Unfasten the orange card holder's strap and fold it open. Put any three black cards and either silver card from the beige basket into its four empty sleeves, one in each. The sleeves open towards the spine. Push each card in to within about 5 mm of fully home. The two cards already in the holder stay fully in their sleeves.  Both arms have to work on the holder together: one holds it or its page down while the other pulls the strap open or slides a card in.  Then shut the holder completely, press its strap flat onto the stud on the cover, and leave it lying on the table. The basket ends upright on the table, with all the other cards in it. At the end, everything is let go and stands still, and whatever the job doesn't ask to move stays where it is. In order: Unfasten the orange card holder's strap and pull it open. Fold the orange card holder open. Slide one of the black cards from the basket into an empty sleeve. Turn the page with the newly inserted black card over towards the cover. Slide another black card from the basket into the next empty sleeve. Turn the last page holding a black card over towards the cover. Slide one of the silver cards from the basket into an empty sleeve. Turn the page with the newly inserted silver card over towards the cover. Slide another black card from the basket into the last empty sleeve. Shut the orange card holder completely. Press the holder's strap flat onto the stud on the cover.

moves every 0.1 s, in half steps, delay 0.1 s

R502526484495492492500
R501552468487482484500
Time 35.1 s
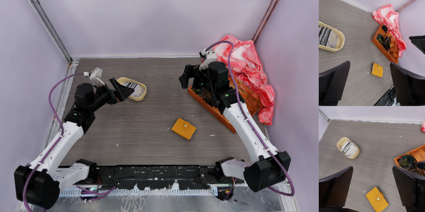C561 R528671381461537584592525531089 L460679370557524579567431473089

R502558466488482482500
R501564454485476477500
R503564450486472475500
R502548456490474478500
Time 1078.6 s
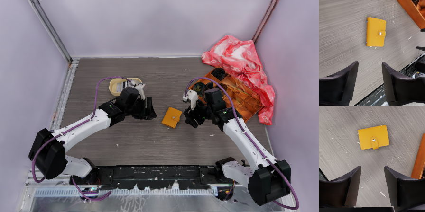C561 R530708349439568541556500583053 L485709354556568548583456466052

L496510500499500506500
L496512500
L497512499
L500510500
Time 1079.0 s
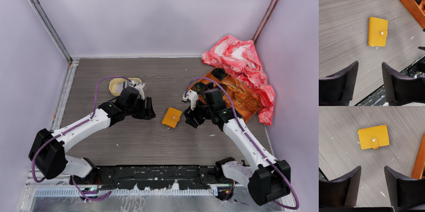C561 R530708349439568541556500583053 L485708354554569548584458466052

L501510497
L502510499
L500508500
L500506500
hold
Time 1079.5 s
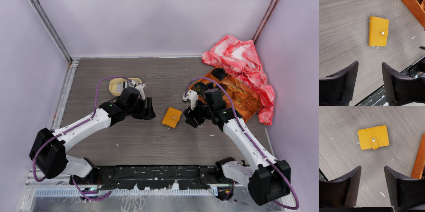C561 R529708350439568541556500583053 L485710354554570548584458466052

hold
hold
hold
hold
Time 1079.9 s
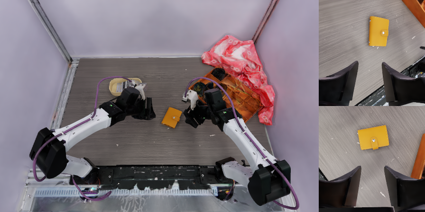C561 R529708350439568541556500583053 L485710354554570548584458466052

hold
hold
hold
hold
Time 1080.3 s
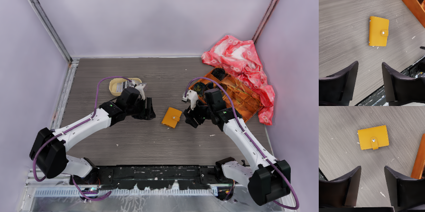C561 R529708350439568541556500583053 L485710354554570548584458466052

hold
hold
hold
hold
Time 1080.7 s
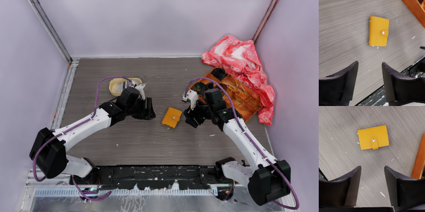C561 R529708350439568541556500583053 L485710354554570548584458466052

done
